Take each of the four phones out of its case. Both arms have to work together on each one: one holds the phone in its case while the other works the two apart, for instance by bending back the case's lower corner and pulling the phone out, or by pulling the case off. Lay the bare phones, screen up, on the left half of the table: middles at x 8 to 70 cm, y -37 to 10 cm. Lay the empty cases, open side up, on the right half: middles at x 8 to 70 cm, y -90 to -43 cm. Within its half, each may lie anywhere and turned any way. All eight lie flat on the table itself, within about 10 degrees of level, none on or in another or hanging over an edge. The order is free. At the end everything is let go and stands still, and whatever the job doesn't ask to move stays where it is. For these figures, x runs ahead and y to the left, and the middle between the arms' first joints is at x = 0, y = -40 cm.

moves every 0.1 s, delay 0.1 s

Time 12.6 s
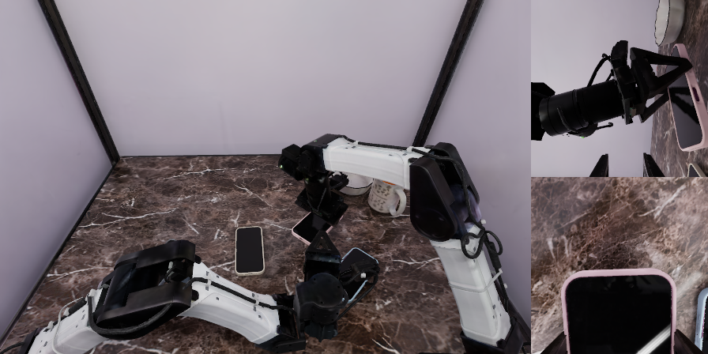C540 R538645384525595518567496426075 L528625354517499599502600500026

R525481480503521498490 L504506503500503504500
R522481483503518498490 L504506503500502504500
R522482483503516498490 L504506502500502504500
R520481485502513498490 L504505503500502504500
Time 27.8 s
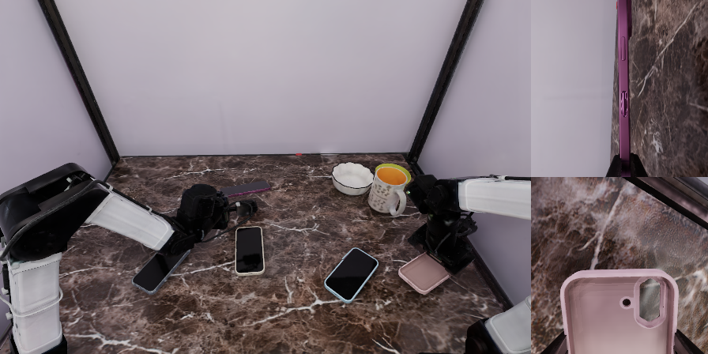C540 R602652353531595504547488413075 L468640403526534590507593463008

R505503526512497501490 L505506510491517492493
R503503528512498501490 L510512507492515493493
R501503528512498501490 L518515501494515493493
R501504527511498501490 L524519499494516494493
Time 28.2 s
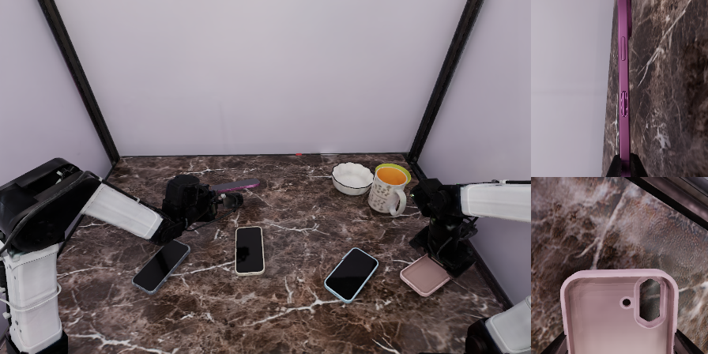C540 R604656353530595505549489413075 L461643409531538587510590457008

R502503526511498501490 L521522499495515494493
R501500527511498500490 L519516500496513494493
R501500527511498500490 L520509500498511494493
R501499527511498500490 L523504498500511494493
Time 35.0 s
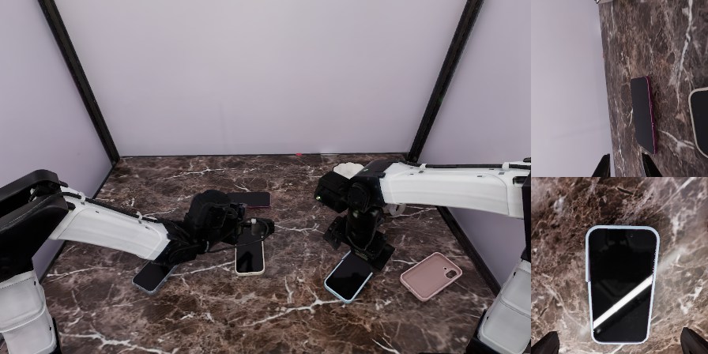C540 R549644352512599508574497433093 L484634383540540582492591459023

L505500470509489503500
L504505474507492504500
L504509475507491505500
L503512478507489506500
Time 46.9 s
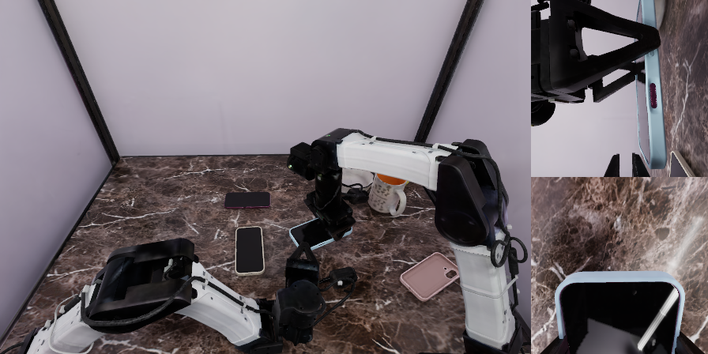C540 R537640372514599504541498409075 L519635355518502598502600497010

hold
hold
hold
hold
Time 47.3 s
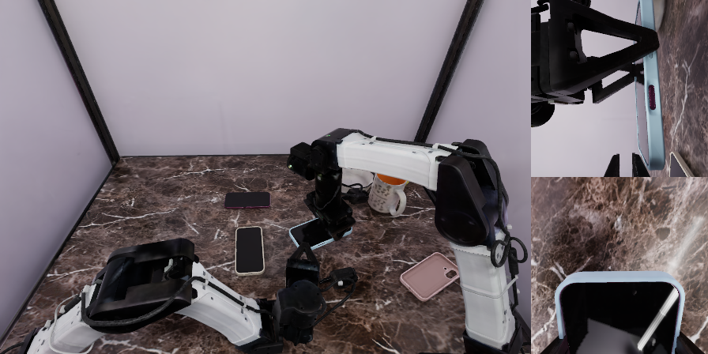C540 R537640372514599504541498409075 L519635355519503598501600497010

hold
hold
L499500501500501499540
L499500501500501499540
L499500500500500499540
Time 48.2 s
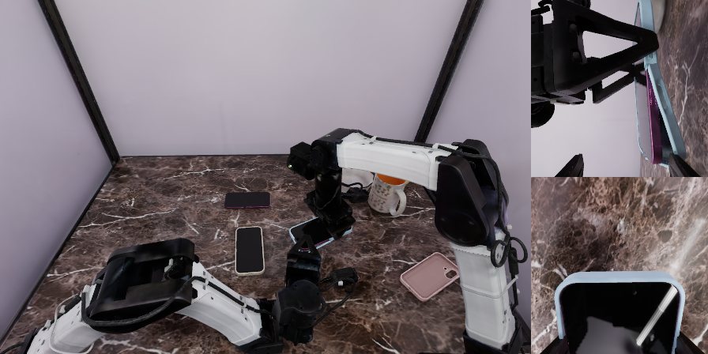C540 R537640373515599506541499409075 L520635355519502598502600497063

R500500498
R500500498
R500500498 L498501503
R500500498 L498501505
L499501510
L501502514
L501503516501500500496
L501504515
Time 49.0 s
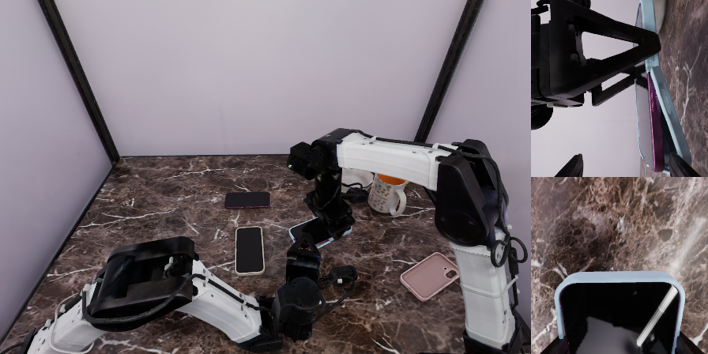C540 R537640373514599505541499409075 L520635357520503598502600497063

R502499499 L502503510500499503485
R502499499 L501501506499499505488
R502499499 L501498504498499507469
R503499499 L501498502497499508476
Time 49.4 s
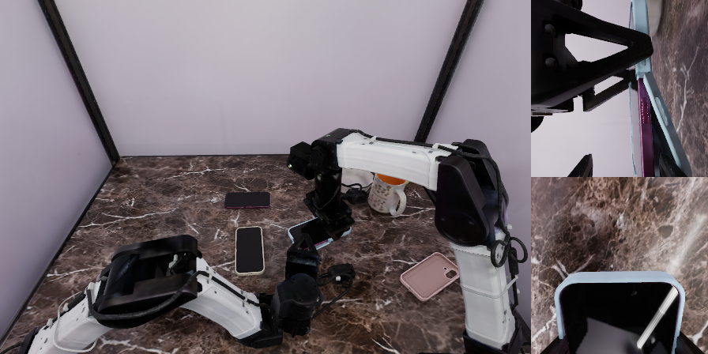C540 R536640372513599504541499409075 L520637359521503598501600496045

R502499500 L500496502498498506460
R502499500 L500491503499498503473
L500486503500498500486
L499487503500498502492
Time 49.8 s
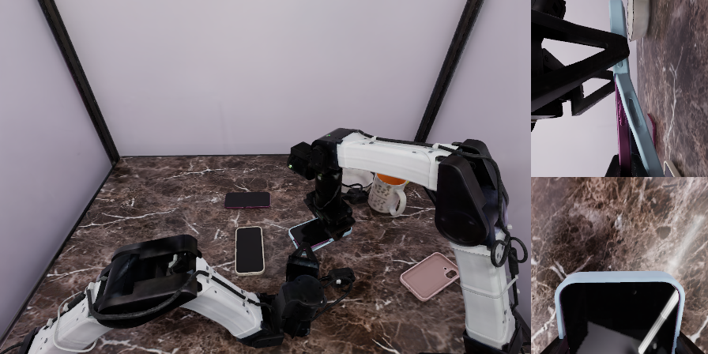C540 R537640372514599504541498409075 L521640359522506597497600494008

L499487503500498503492
L499488503500498503492
L498483500500497504492
L497479497499495504492
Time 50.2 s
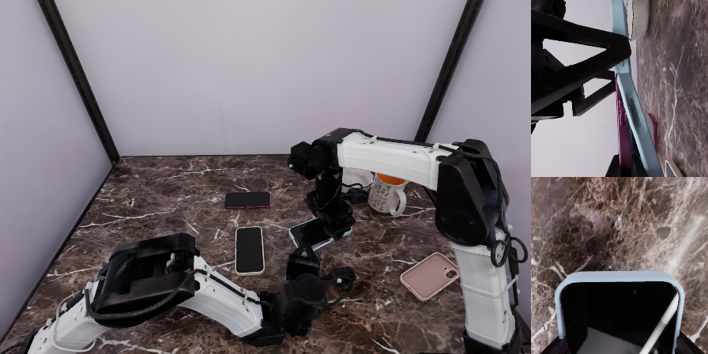C540 R537640372513599504542498409075 L521639359521508597495600493008

L496479495499494504492
L495484493499494503493
L494489494500494499493
L492491496501494497493
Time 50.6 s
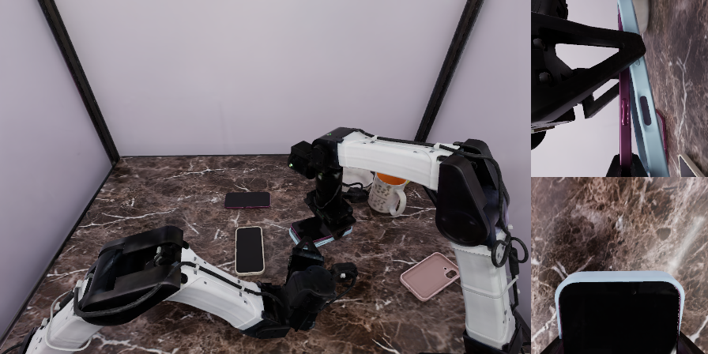C540 R537640372514599504542498409075 L521635359519511598487599492008

L492493496501494496493
L493493496501495495493
L493494496501495495493
L493494497502495495493
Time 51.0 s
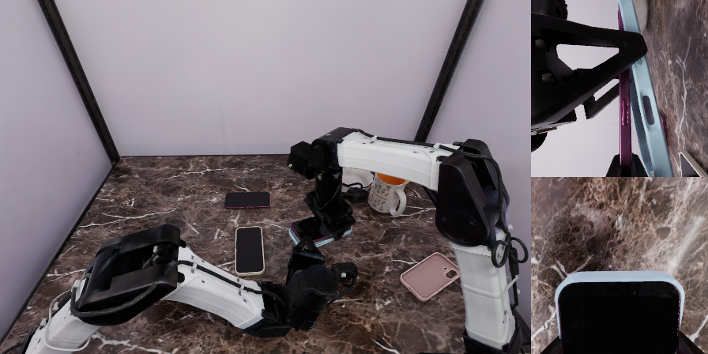C540 R537640372514599504542498409075 L521634359519512598486599491008

L493494497502495496493
L494494498502496496493
R501501501 L495495500501497496493
R501502501 L496496501501498496493
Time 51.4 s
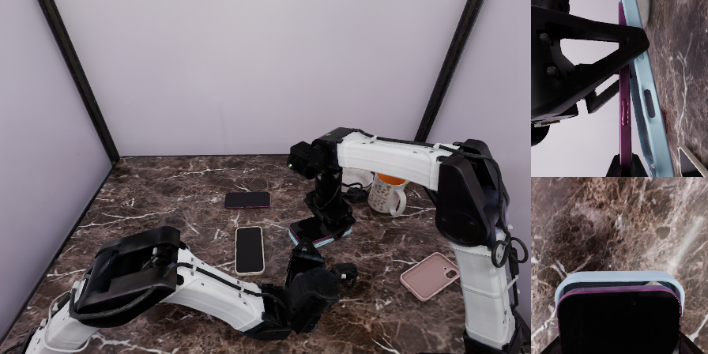C540 R537640372514599504542498409075 L520634357516511598487599491008

R501502501 L498496501501499496493
L499496501500499496493
R501502501 L499496501500499497493
L500497501
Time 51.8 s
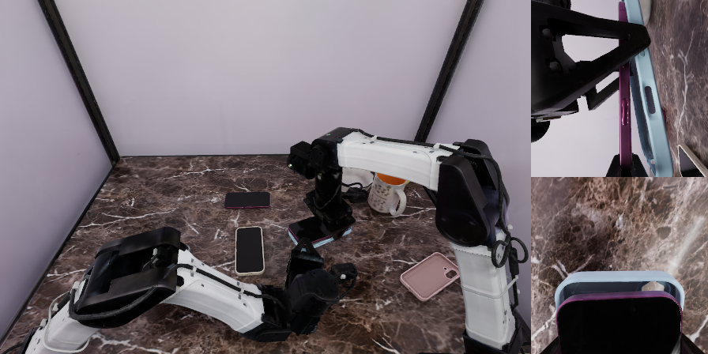C540 R537640372514599505542498409075 L519634357515510598489599492008

L500497501
L500497501
L500497501
L500497501
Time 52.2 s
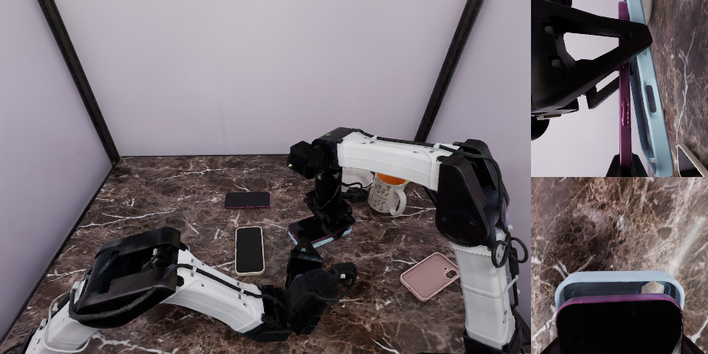C540 R537640372514599505542499409075 L519634357515510598490599492008

R501502499 L500497501
L501497500
L501497500
R502502499 L498495498500499500493
R503502500 L496493496500498500493
R507502502 L489492491500497500493
R511502503 L485494487
R516502505 L476497483
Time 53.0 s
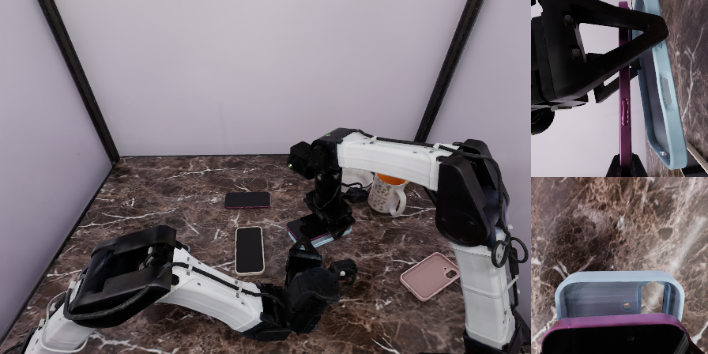C540 R537640372514599505541499409075 L517630356513509599493599492008

R520501508 L469501483
R521499510 L467505482500500504493
R520497511501497502490 L467508483500501504493
R517497511501496502490 L474510485500502503493
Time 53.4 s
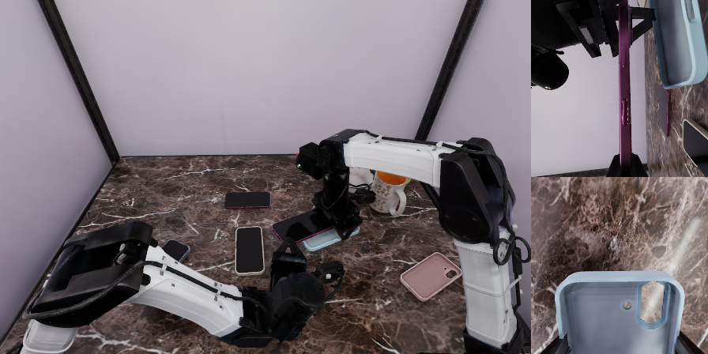C540 R545642374516599502538495408075 L506627352509508599493599492008

R512496512502496502490 L483511486499504502493
R508497507503495503490 L491512491498504500493
R506498501503495503490 L493514498497502499493
R504499491503494503490 L486517509496498498493
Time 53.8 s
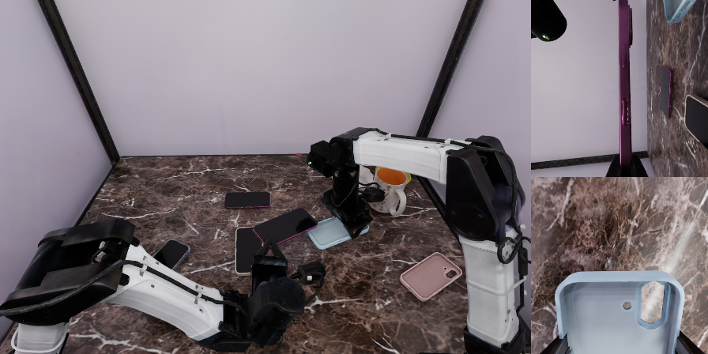C540 R549643374517599500539494408075 L499626351506507600495600493008

R501498487504494504490 L478521518495494498493
R498499489505495504490 L476524520495494500493
R496499487505495504490 L470526523494492501493
R493500484505494505490 L469528522493491501493
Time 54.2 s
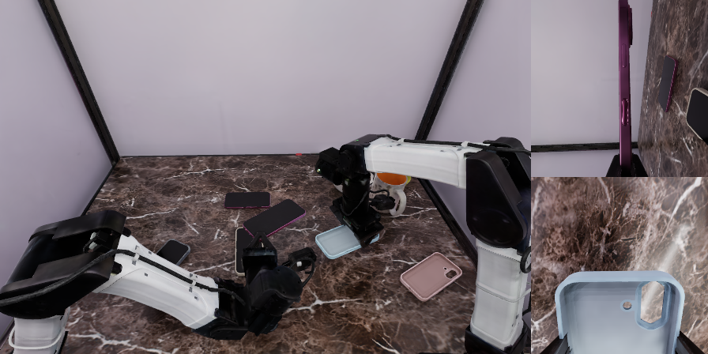C540 R554643368517599499539493408075 L493626357498508600505600492008

R493502479504494504490 L467529523493491500493
R493502477504494504490 L465528524492490499493
R493502478505495505490 L465525526492489498493
R493503478505496505490 L466524525492488497493
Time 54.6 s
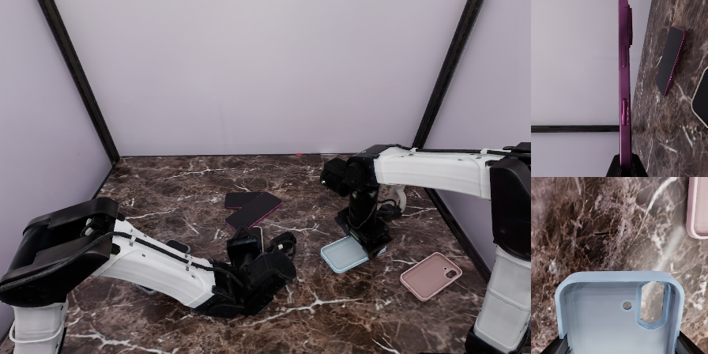C540 R556644359517599500543492410075 L481630365485511598512599490008

R493504477504496505490 L468522525492489496493
R492503478504497505490 L469523524491489496493
R492504478504497504490 L468526524490489496493
R492505478503497504490 L468527524489489496493
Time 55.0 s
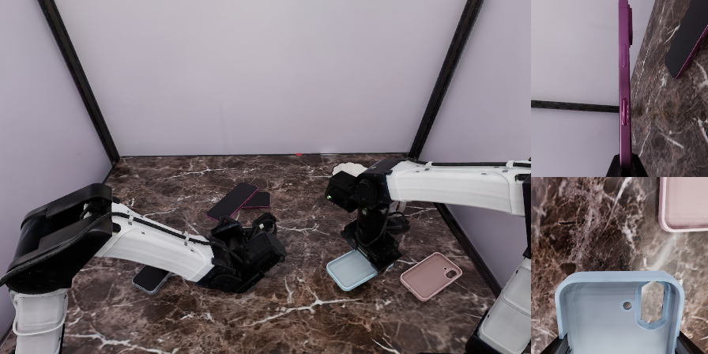C540 R557645349517599502546494411075 L470631375470514594523597492008

R493506479503497504490 L468529524488489496493
R493506480503498505490 L468532523487489497493
R493509484503498505490 L468534523487489497493
R492512489503498505490 L468535523486489497493
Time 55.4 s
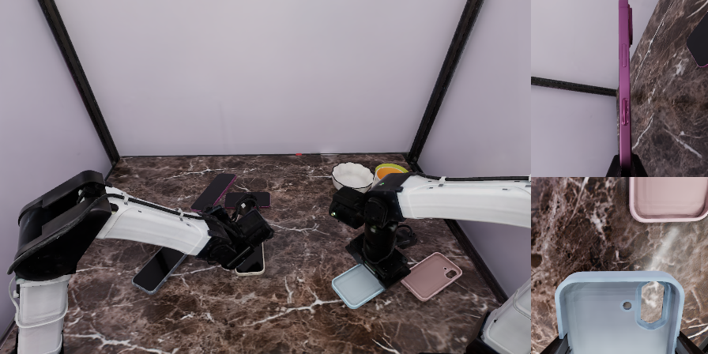C540 R559647340517599503548494413075 L457632385456521587536593496008

R491515493502498505490 L468539522486489498493
R490517498502499504490 L468542522484489498493
R489516501502499505490 L469544522484490498493
R488514504503498505490 L472544520484491498493
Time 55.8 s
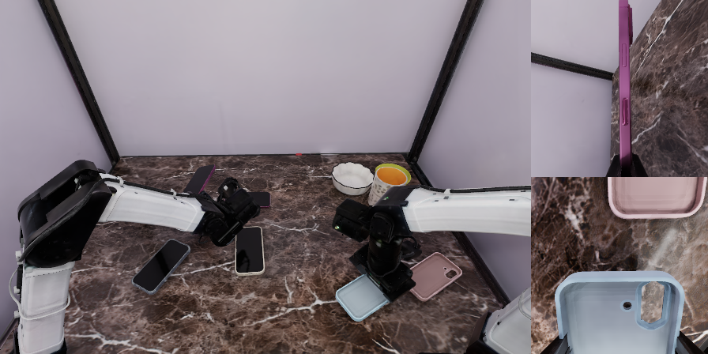C540 R560651337517599503548494413075 L447633393447526580543590500008

R488511504502498505490 L482540511485495500493
R488511505502498504490 L490545505486497501493
R488511505502498504490 L496549501486499502493
R490512504501498504490 L499551499486500502493
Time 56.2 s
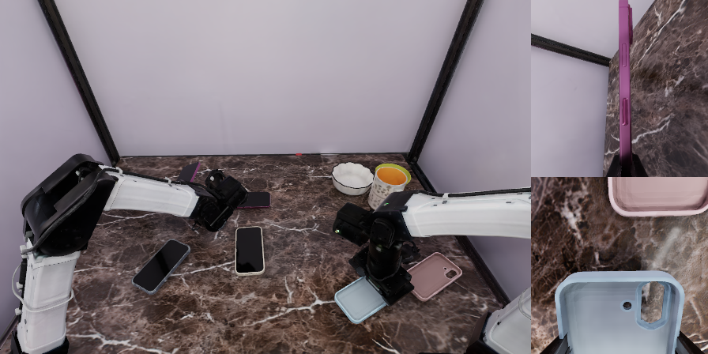C540 R560653337515599504548496412075 L439637400440531574548588502008

R491513503500498503490 L497550500486500502493
R491511504500498503490 L497543499487500502493
R490510504500498503490 L499539499489501502493
R491510504500498503490 L503538497490502502493
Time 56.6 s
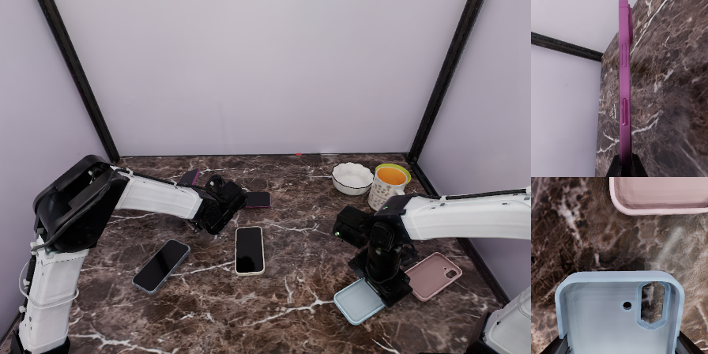C540 R560655337515599505548497412075 L437642400439534572548587500008

R492510503500498502490 L505539496490503502493
R492511503500498502490 L504541496489503502493
R492511503500498502490 L503543495489502503493
R492510504500498502490 L502543494488503504493
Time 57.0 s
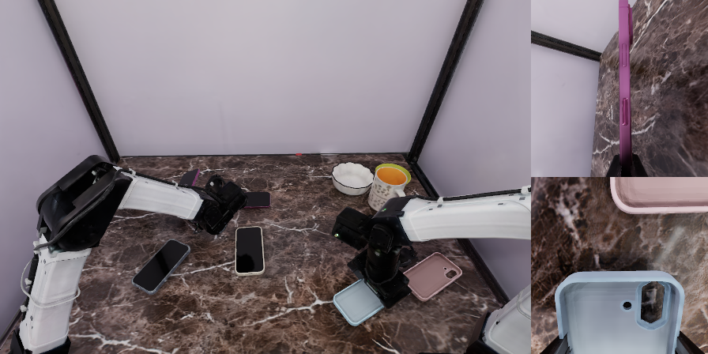C540 R560657337515599505548497412075 L438644401439534572550587502008

R492508504500498503490 L502541493488503504493
R492507504500498503490 L502536493489503503493
R493506503500498502490 L501534493489503504493
R492505503500498502490 L501534492488503504493
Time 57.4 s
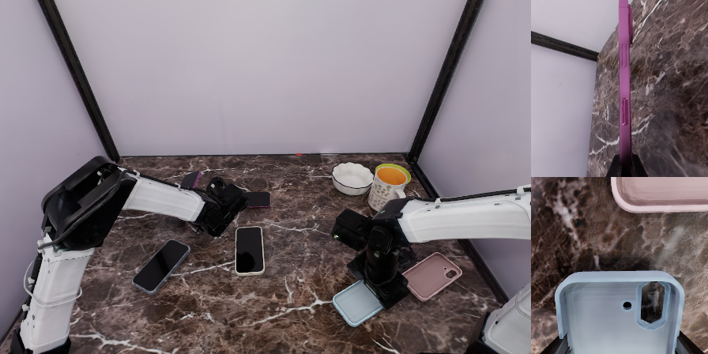C540 R560657338515599505548497412075 L438646402439534572550586502008

R492505503500498502490 L500534492488503505493
R493504503500498502490 L500532492488502505493
R494502502 L498524493490502504493
R496501501 L498513494493501503493
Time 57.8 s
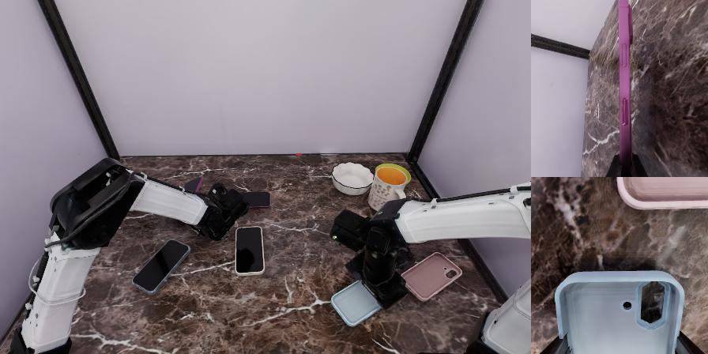C540 R559659338514599505548498412075 L438654400439538570548587494008

R497500500 L499501497497501502493
L500498499
L500497499
L500497499
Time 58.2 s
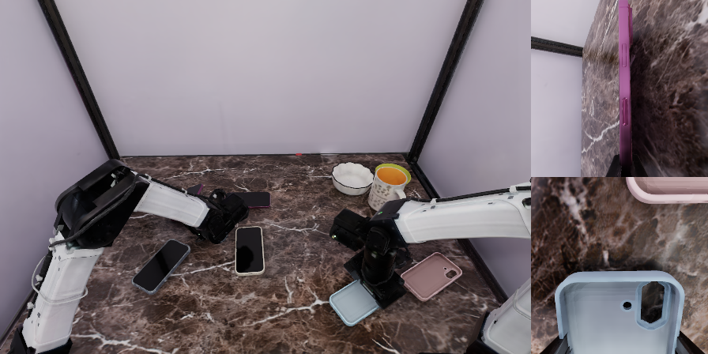C540 R558659339513599505549498413075 L437655400439539569547588492008

L500497499
L500498500
L501498500
L500498500
L501498500
L501498500
R500499500500500500520 L501499500497501499514
R500499500500500500520 L501500501494502499500
R499489499500500500518 L502501501489504498500
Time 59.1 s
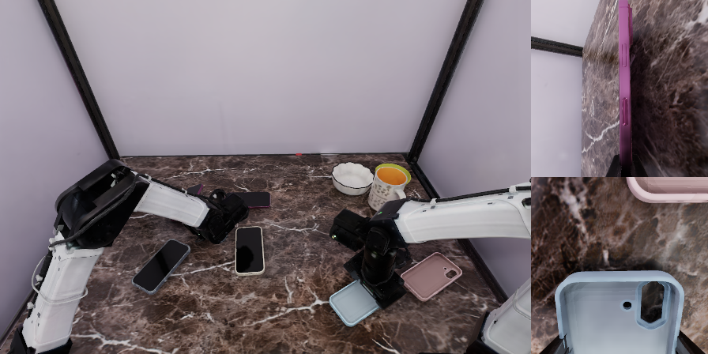C540 R558659338513599505549498413084 L437655399439540569547588491014

R499479499 L504501503486505497492
R496465499 L504499505487505496500
R495454499 L505497506489504495504
R496449497 L505496507490504494507
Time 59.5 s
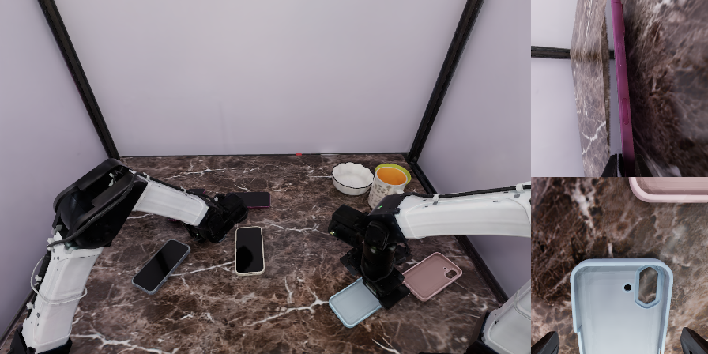C540 R557654339513599505550498414094 L438657398441547566544587477014

R501462495 L505495507494503495500
R494472500505500501488 L505494507495502495506
R484479507511499503488 L505493507497501495507
R480481511513498504492 L504493508498501495505
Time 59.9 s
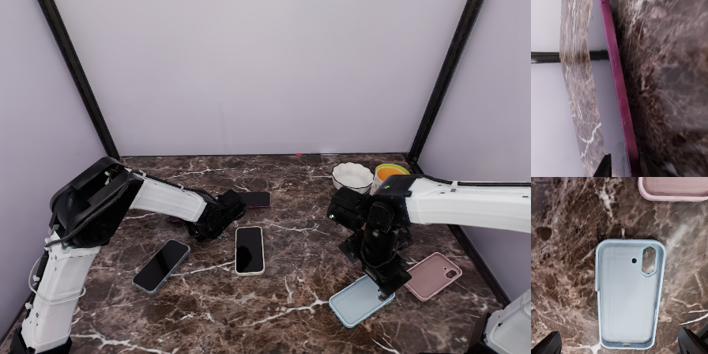C540 R554643339511599507553500415086 L438658398444553563544584469024

R472481521519498507487 L508492503499500495500
R468483529523498509488 L513491498500500495500
R472486528521499508492 L513490498501500495500
R467485532523499510487 L517484495502499494500
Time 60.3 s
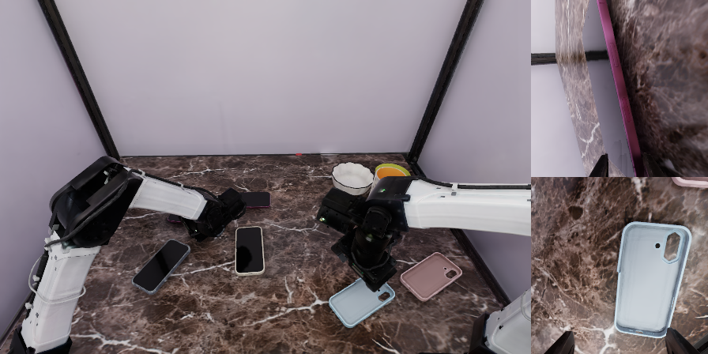C540 R546640341507598519559511420070 L438658397444555562543583465026

R464483535525499511488 L520479491503499494500
R468485532522499510492 L518478493503499494500
R468485530522499510488 L515467495503498493500
R469487529521499510488 L510459497503496492500
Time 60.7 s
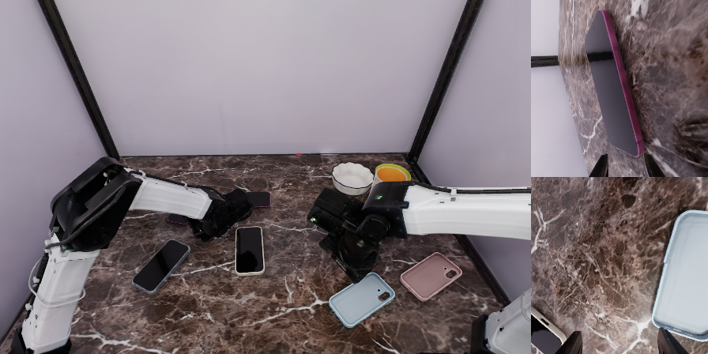C540 R538638347498594535560529426056 L443654395445556563544583465026

R468487528522498509493 L508451498502495492500
R463487526525497511491 L518461491502492485507
R461487525527497512491 L526477482500489479507
R459486521529497515487 L533495475498487475514
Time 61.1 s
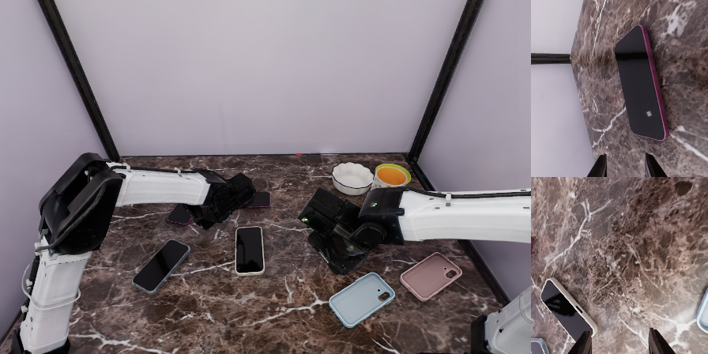C540 R528635351488586549560546435041 L446641395447557563551581470030

R457482520530498517492 L534506471496485473510
R458478515530499520490 L534511471496484472516
R458475511530500522494 L534515472495483472510
R461472504529501524494 L535518472495483472516
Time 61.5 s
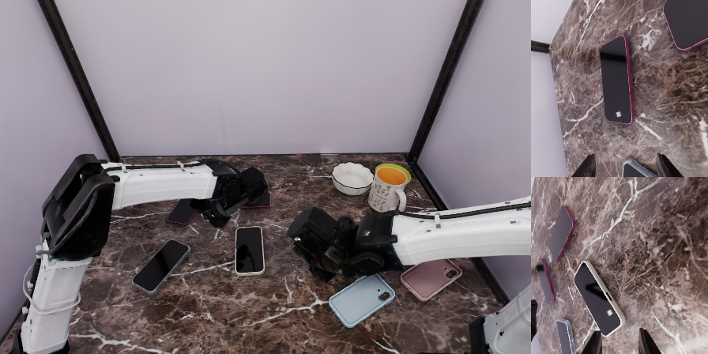C540 R517635353474571565558565451028 L456638388456568558571566476048

R463470499528502526500 L537518472495483472510
R466468492527504528500 L538519473495482472516
R468466488525505530500 L539518473494482471510
R472465485524505531500 L540517474495482471516
